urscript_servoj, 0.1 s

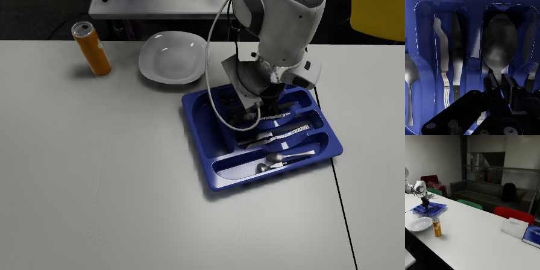R joints 19 35 4 -111 -5 147 -83, 576 240 44, 1 -1 -100, -94 -34 -1, 12. Camera 946 89 627, -46 0 -89, 0 100 0
servoj([0.3364, 0.6119, 0.0627, -1.9302, -0.0832, 2.5627, -1.4537])
rq_move(219)

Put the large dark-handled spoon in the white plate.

servoj([0.3215, 0.5102, 0.0785, -1.9640, -0.0591, 2.4871, -1.4654])
rq_move(255)
